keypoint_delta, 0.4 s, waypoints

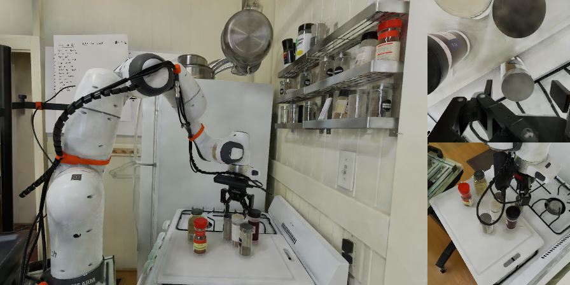R 111 362 873, 0 100 -1, -85 0 53, 74. Camera 467, 0 7 100, 100 -5 0

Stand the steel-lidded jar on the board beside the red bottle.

R508525506496500506502499498
